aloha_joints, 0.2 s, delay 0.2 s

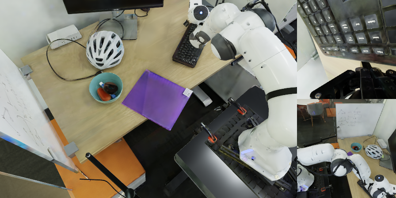R joints -10 75 -27 -73 -16 185 2, 753 -398 29, 48 -49 -72, 7 84 -53, 1. Camera 121 510 987, 34 -30 -89, -65 -76 1
[-0.169, 1.308, -0.475, -1.280, -0.281, 3.227, 0.038, 0.01]

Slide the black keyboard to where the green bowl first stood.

[-0.162, 1.302, -0.479, -1.311, -0.284, 3.218, 0.038, 0.00]
